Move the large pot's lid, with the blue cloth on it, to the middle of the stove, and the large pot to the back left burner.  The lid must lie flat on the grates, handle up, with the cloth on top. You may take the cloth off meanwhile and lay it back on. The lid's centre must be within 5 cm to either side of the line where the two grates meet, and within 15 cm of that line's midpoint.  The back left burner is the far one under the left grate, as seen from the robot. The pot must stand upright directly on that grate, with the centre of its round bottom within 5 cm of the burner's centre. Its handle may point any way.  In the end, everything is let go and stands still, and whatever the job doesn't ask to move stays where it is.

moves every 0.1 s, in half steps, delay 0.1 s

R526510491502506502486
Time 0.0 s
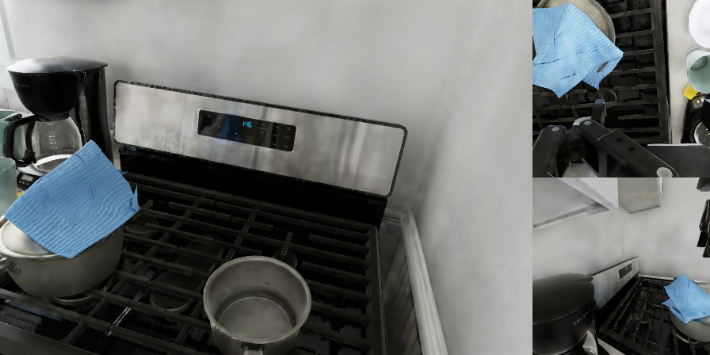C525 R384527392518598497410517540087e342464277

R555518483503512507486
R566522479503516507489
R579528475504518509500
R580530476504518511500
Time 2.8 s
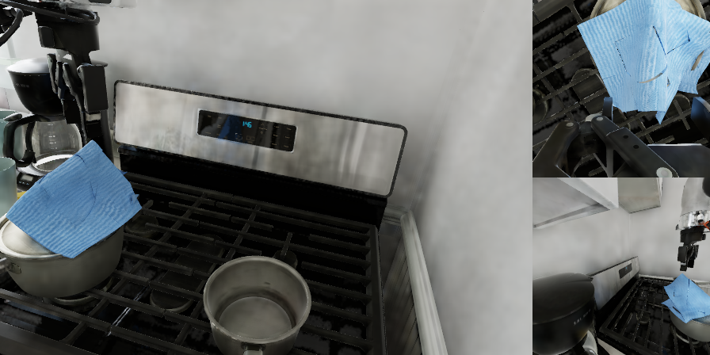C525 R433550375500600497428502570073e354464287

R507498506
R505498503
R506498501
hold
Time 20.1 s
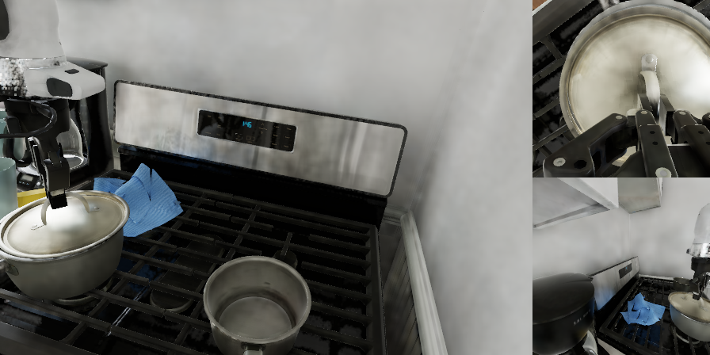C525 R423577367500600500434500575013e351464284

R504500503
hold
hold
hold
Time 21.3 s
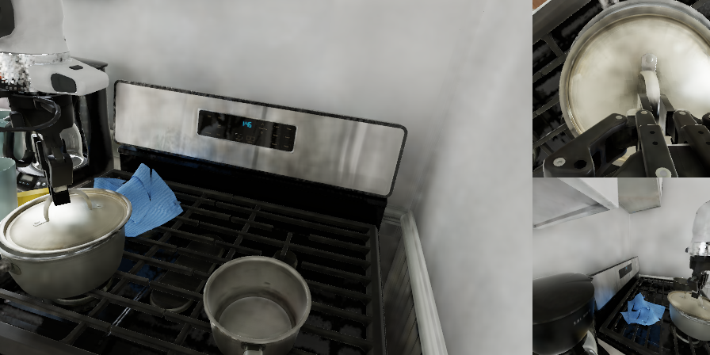C525 R425573368500600499434500576013e351464284

R548410516
R567442520
R574470519
R583488523
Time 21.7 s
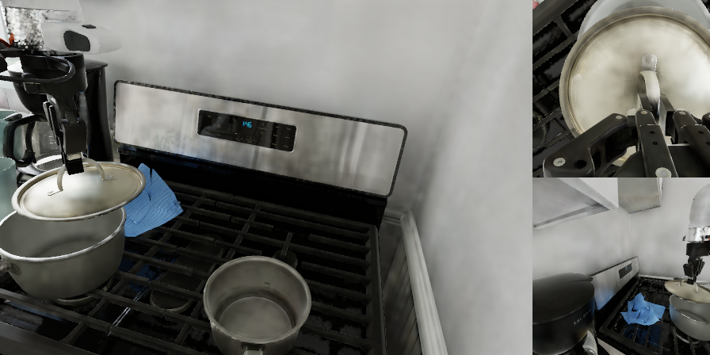C525 R432563371501600501435500576013e353464286

R588496528495498503490
R591496533
R595494536
R594492538
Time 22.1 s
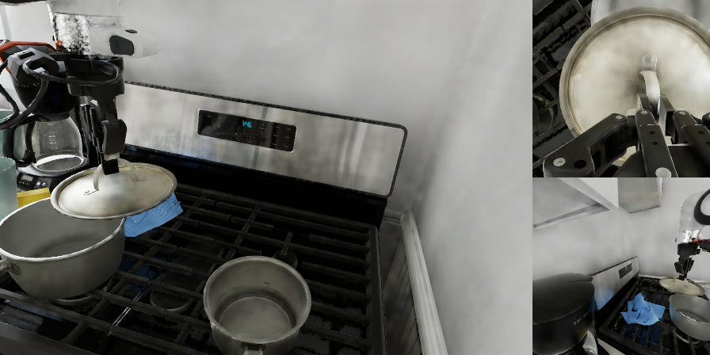C525 R445564375502600499435502576013e361465295

R592490537
R590488539501496504490
R590486541503496507490
R587486542503498507490
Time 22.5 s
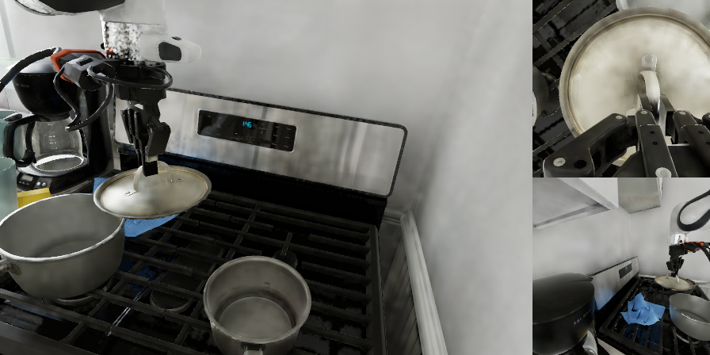C525 R460565379502600498435503576013e370468304

R587500542503498507490
R585512544503498507490
R566514538505498505490
R543536529505498505490
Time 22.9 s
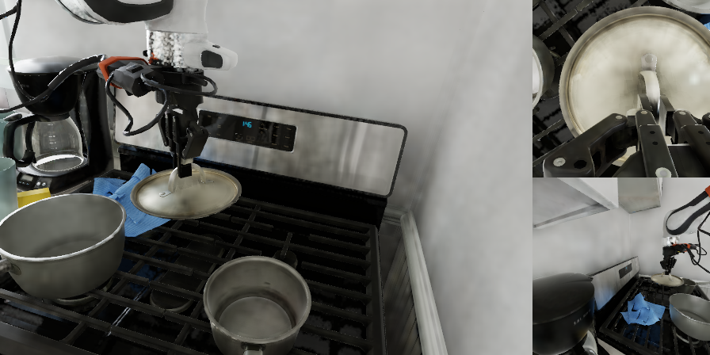C525 R472569384502600498435503576013e378473312

R522552521505496505490
R511552517505496503490
R505560515505498503490
R500566512508498502490
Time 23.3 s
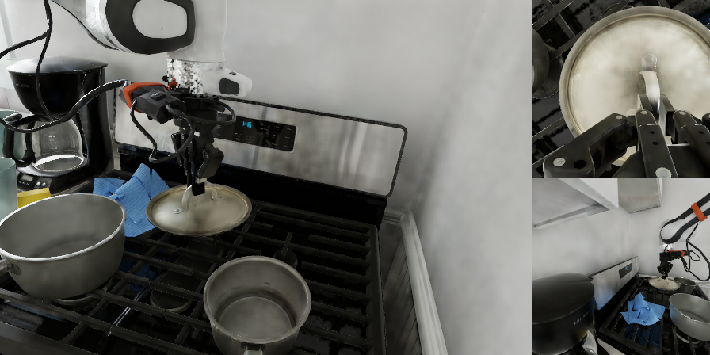C525 R475579385500600496435503576013e383477318

R494564509508498502490
R491562506508498502490
R489552504510498502490
R489542504510498502490
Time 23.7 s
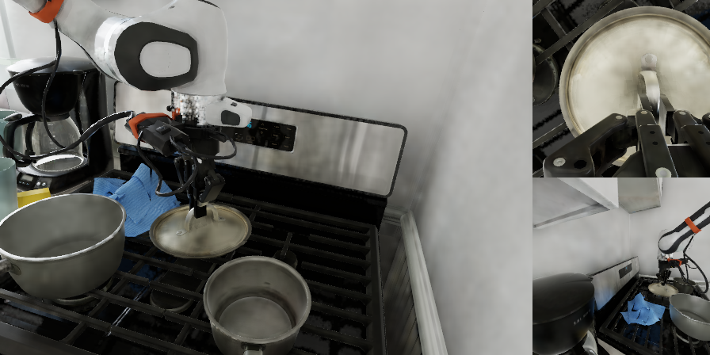C525 R476591385500600495434504575013e386480321

R489530504510498502490
R489514506508500502490
R489508506510500502490
R488504508510500502490
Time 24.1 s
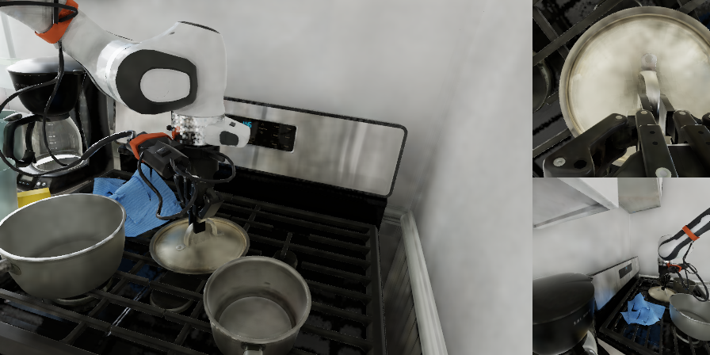C525 R476597385500600495434503575013e387482322

R488504508510500500490
R491504506508498502490
R488506508508498502490
R490506508508498502490
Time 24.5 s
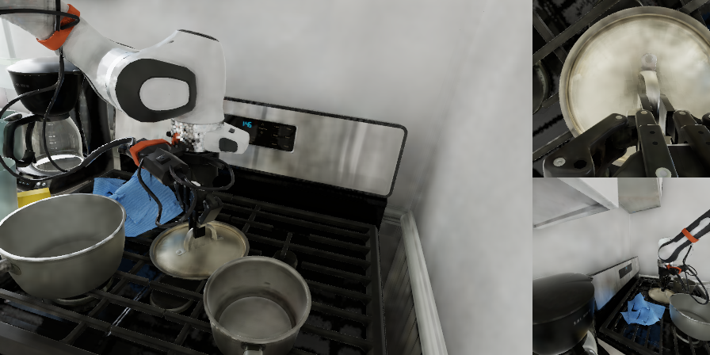C525 R475600385500600496434503575013e388482323

R490504508510500502490
R490500508510500502490
R488500508508500502490
R488500508508498502540
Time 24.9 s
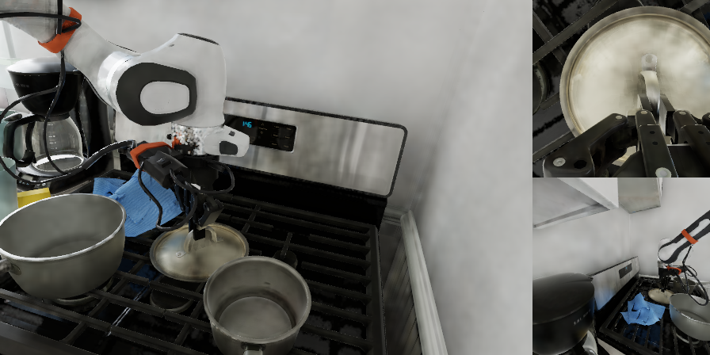C525 R476601385500600496434503575013e388483323

R488500508508498502540
R488500508508498502539
R489498506508500502530
R489496504506500501521
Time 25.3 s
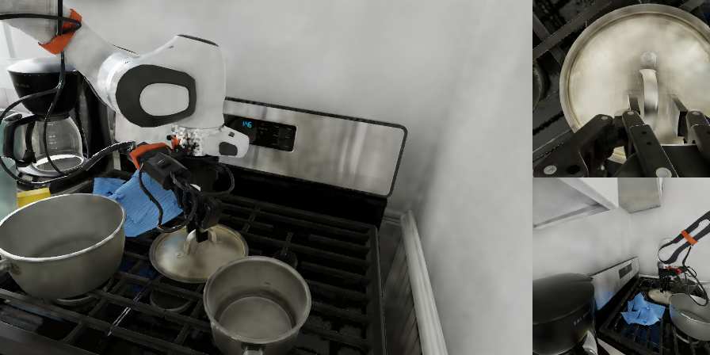C525 R475601386500600497434502575040e388483323

R492494500504500501513
R492492498
R493490496
R495492497
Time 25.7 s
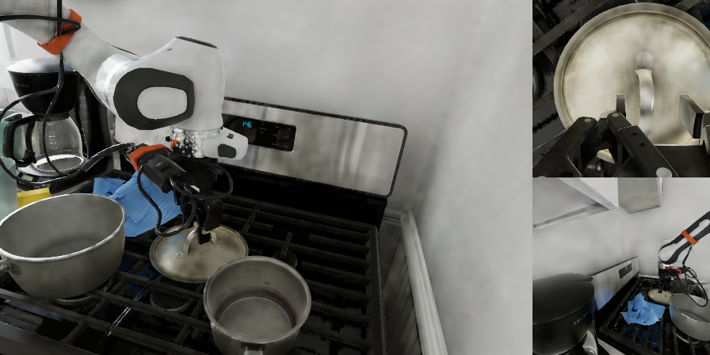C525 R475601386500600499434501575053e388482323

R496494497
hold
hold
hold
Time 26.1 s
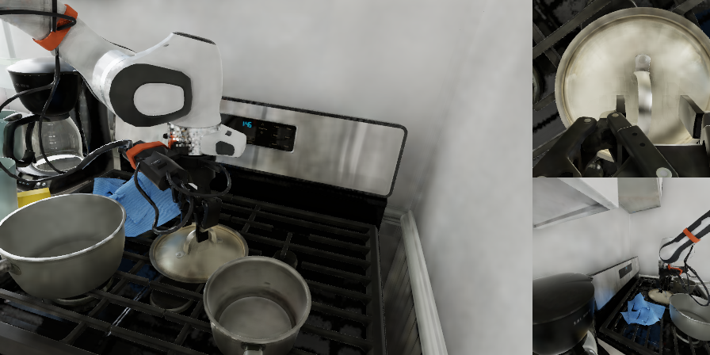C525 R474600386500600499434500575053e387481322

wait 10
R502466502500498500500
R502430502500496500500
R489392516500494500521
R474364525500492502521
R457380542498492502518
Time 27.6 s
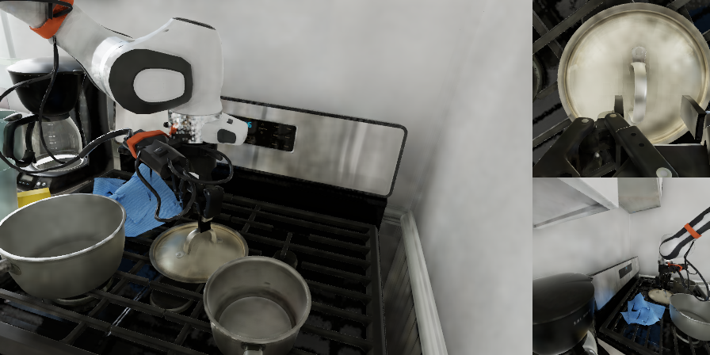C525 R474590388500600501433499574065e385479320

R445408552496492501509
R439440557494494501500
R439470559492496500500
R441486561492498500500
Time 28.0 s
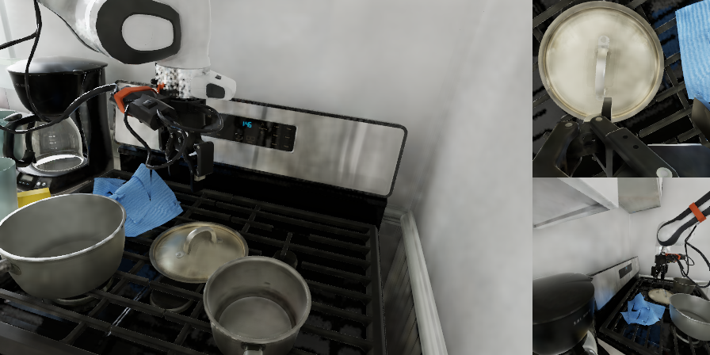C525 R465578398499600503429497570074e381476319

R442492564490498500500
R460494545490500498500
R464498548490500498500
R463500552492500498500
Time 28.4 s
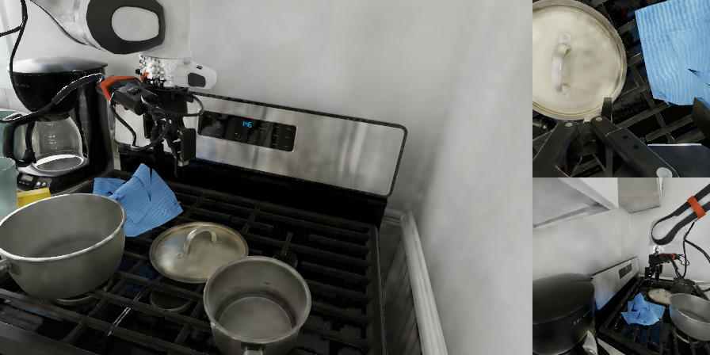C525 R456578408499600503427497568074e379477321

R458502557492500498500
R466502548492500498500
R471510543492502498500
R479514534490502498500
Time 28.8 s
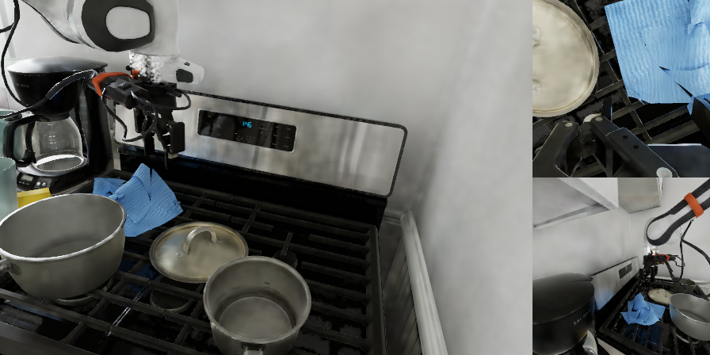C525 R449578416499600503426497567074e378478324

R486518530490504498500
R489518526492504498500
R491514523492504498500
R494510519492504498500
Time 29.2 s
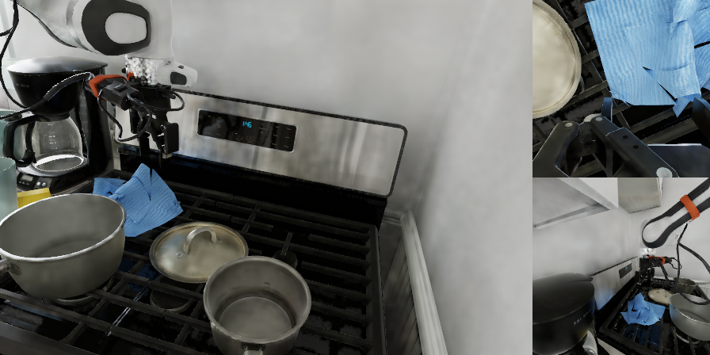C525 R446581420498600502426497567074e378479326

R496508518493504496500
R497506516493504496500
R497508516493504496500
R495508515495504497500
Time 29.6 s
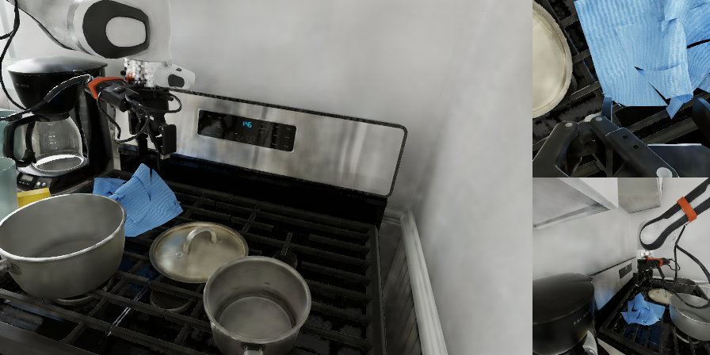C525 R444582422498600502426497567074e378480327

R500506512495504497500
R502504509495504497500
R507500507495504497500
R507500506495502497500
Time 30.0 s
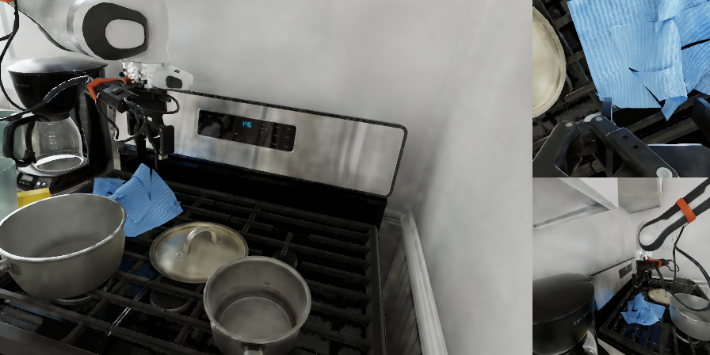C525 R443583423498600502426497567074e378480328

R507500506495502497500
R505500503495502497500
R504500503495504497500
hold
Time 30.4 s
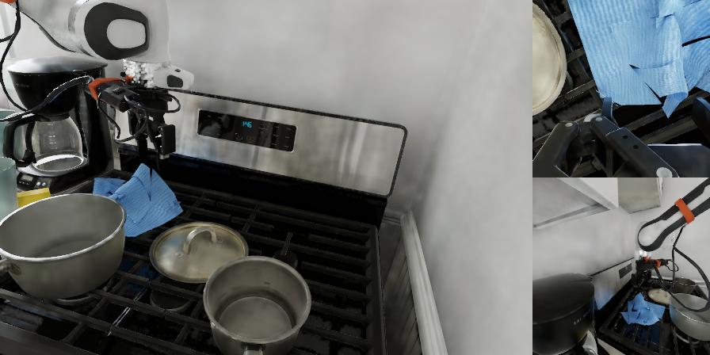C525 R444583424499600501426499567074e378481329

hold
R503498496
R503498495
R503500495
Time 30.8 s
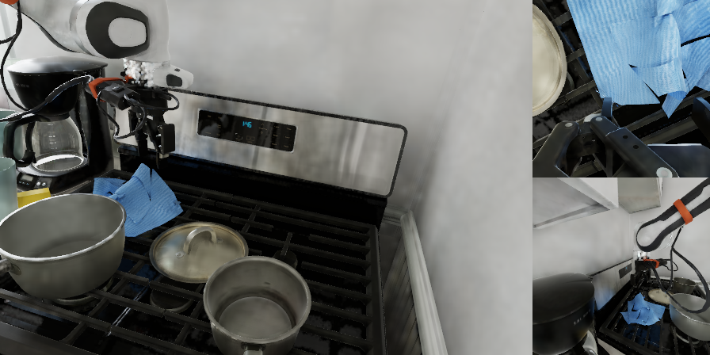C525 R444583424500600500427500568074e378482330

hold
hold
hold
hold
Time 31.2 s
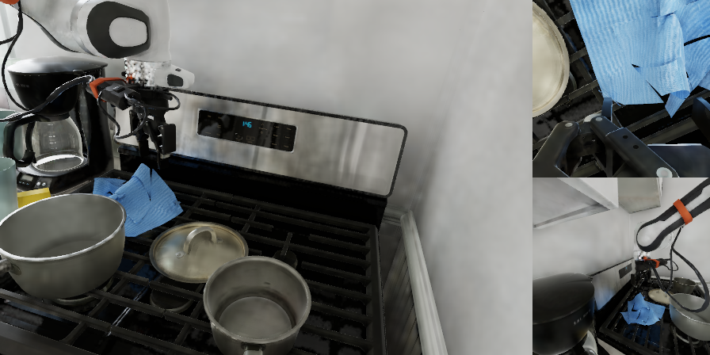C525 R444583424500600499427500568074e378482330

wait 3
R480508498500504500500
R462518498500508500500
R456532497500508500500
R458538498502508500500
R470536496502506498500
R483524494505504497500
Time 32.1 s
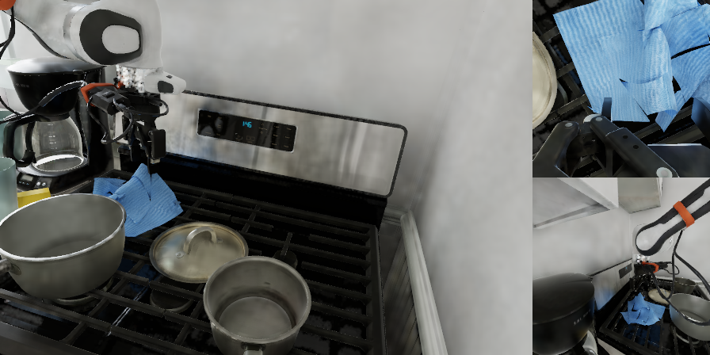C525 R438588424498600497429501571074e377481330

R491520496505502497500
R496518497505502497500
R496518499
R496520499
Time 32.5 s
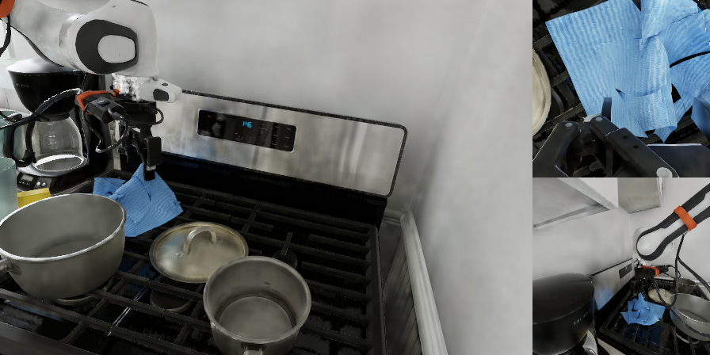C525 R437591424499600498430501571074e377482331

R496522501
R497524504
R497522504
R499516504505502497460
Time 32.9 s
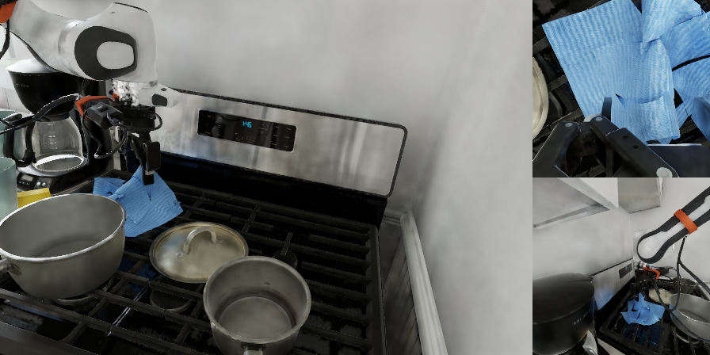C525 R436594423499600498430501571074e377482331

R499510504505502497460
R499504504505502497460
R499502504505502497460
R499502504504502499460
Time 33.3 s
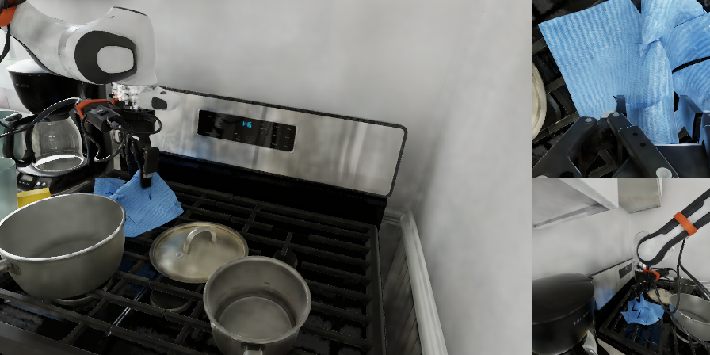C525 R436595424499600498430501571043e377482331

R498502502502500498460
R498500500502500498460
R496500499502500500461
R496498497500500500461
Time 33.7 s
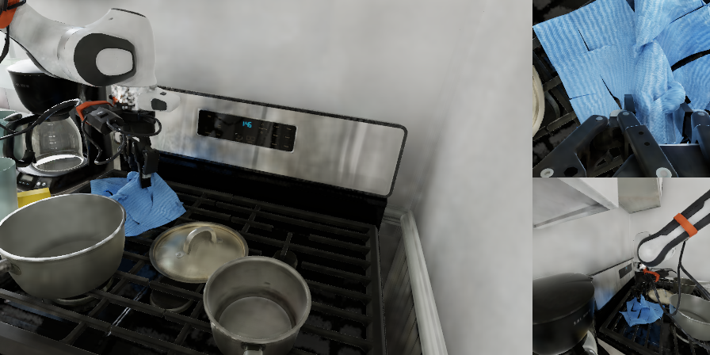C525 R437596424500600499430500572038e377482331

R496496497500500500461
R496496499
R496496499
hold
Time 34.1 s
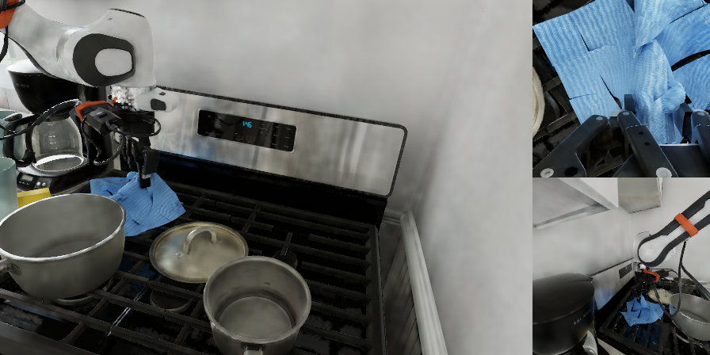C525 R436595424500600499430500572038e377482331

hold
hold
hold
hold
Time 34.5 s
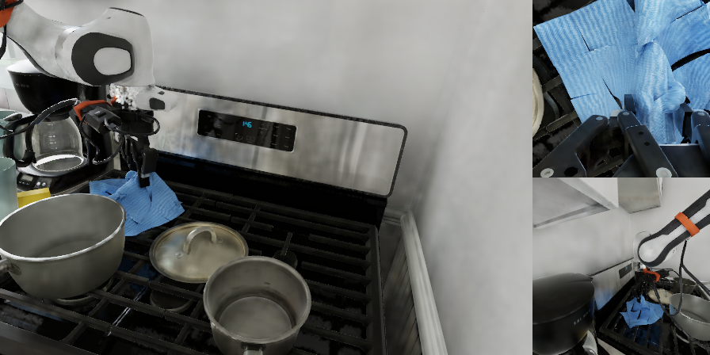C525 R436595424500600499430500572038e377481331

hold
R502464498500502500490
R502430498500506500490
R502388498500508502490
R501356496498510502490
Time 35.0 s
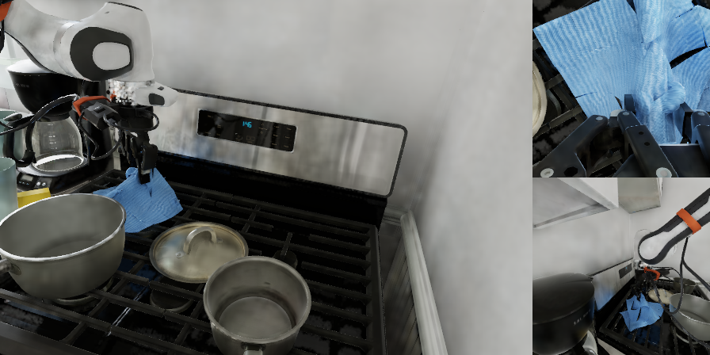C525 R436589424501600500432500573038e375480328

R510344492498510502490
R519346488498510502490
R540384473498510502490
R559418463497510504490
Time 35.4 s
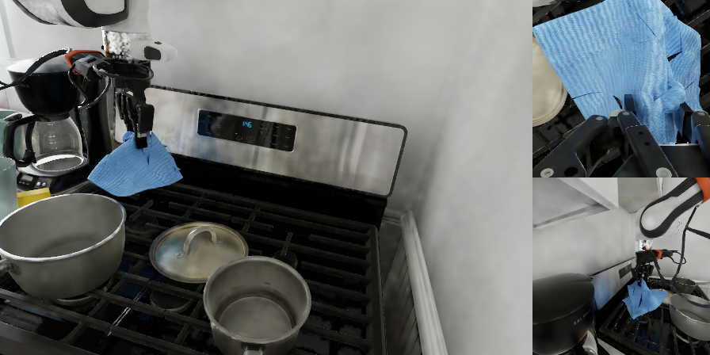C525 R437566422501600501435500576038e373475323

R563452462497508504490
R570478459497506504490
R572492457497504504490
R575498454
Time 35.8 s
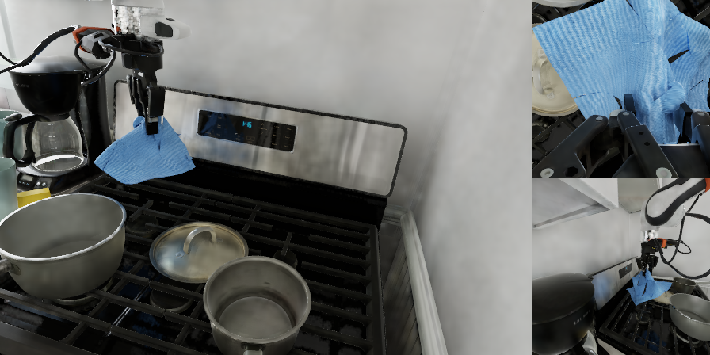C525 R447560415502600501441500580038e374474319

R555498468
R559500469497500505490
R562500468499500506490
R573502462499502506490
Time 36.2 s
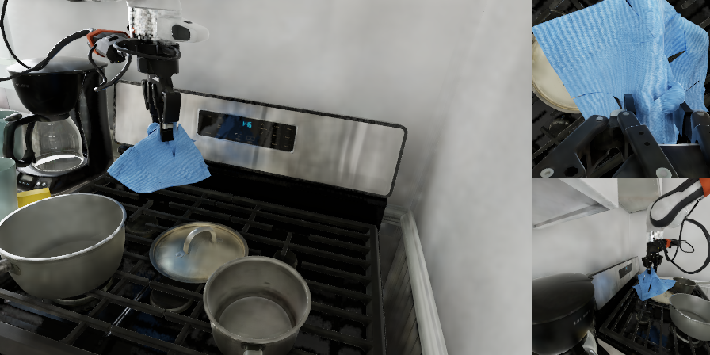C525 R456560407502600500443501582038e376474318

R560502474
R562504474
R566504475501500506490
R574506468501500506490
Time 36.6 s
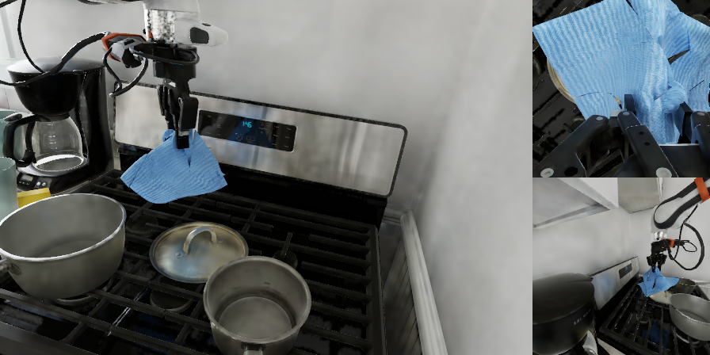C525 R466561400503600499445502584038e378475317

R559504479501500506490
R562508478503500507490
R564512476503500507490
R571514474503500507490
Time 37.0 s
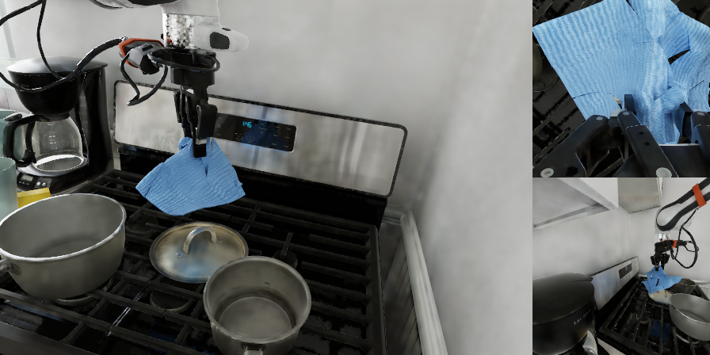C525 R475562393503600499448503585038e382476317

R570536476503500507490
R565558481503498507490
R548556495503498507490
R535570509503496505490
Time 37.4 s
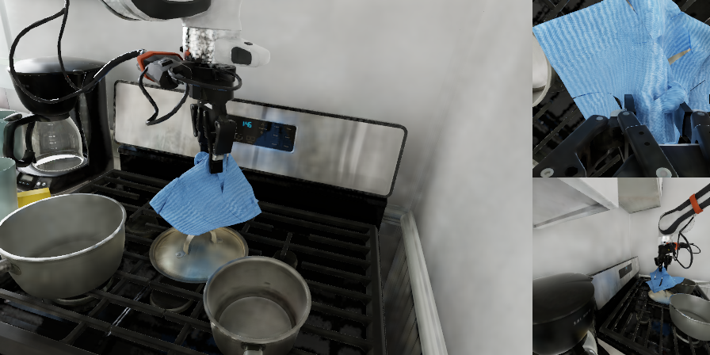C525 R483567386501600498450502587038e385478318

R525574519504496503490
R518574522505494503490
R514558521505494503490
R509550516505494503490
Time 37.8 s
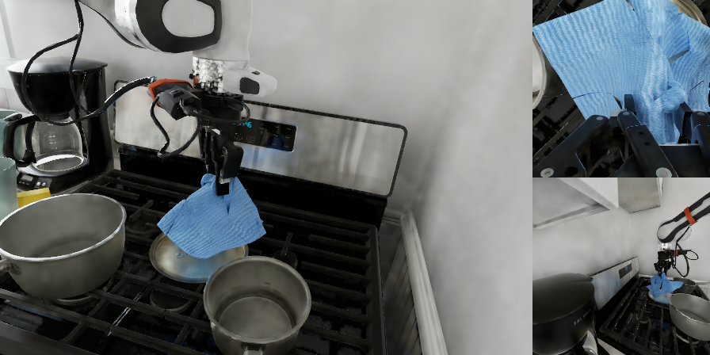C525 R485577386500600497450503586038e388481320

R509542514506496501490
R507540514506496501490
R505538513506496501490
R505534513505496503490
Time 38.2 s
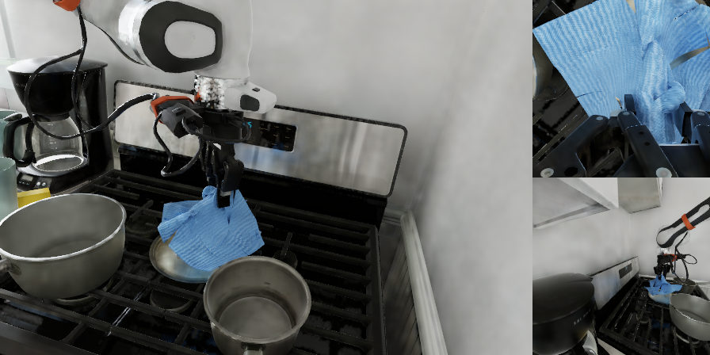C525 R485582386501600497450503586038e390483321

R503532513505496503490
R502532513505496503490
R502534511505496505490
R502534511505496505490
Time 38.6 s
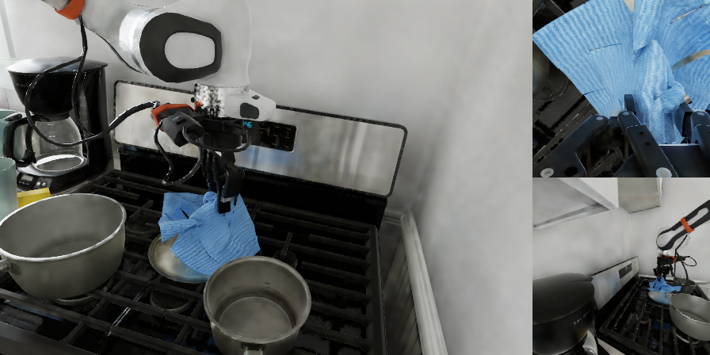C525 R485585386501600498450503586038e390483322

R502528513505496503490
R503522513505496503490
R503516513505496503490
R503514513505496503540
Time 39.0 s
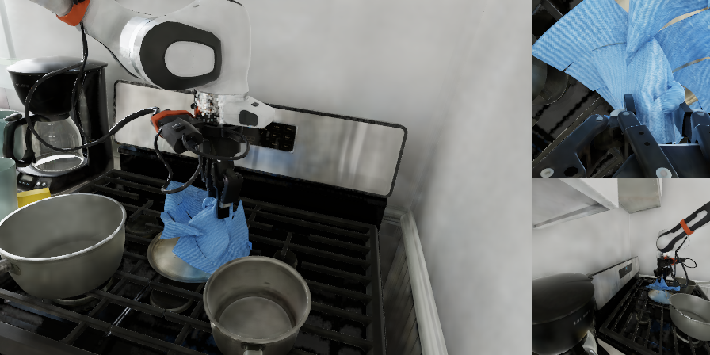C525 R485587386501600498450503587038e391484322

R503514513505496503540
R503514513505496503540
R506512511504496503540
R507506507502496500533
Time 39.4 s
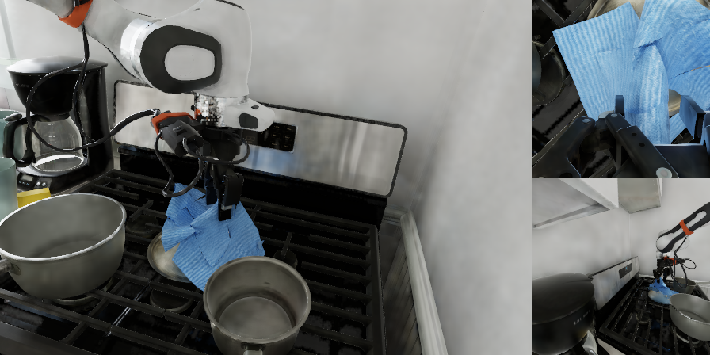C525 R485589388500600499449500586063e391484322

R507500504500498500524
R507494504500500500515
R508492502500500500506
R505494503
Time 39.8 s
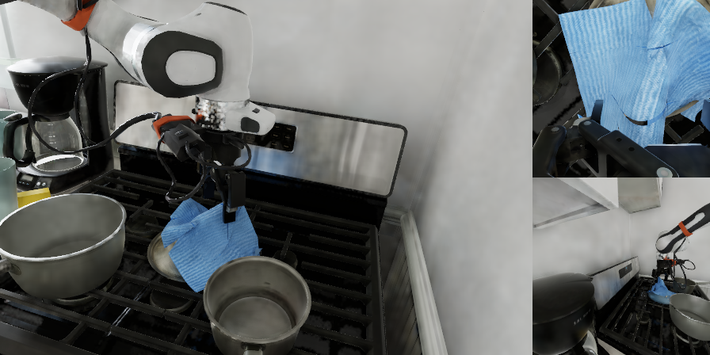C525 R486589388500600500448500585087e391485323

hold
hold
R496502497
R495500497
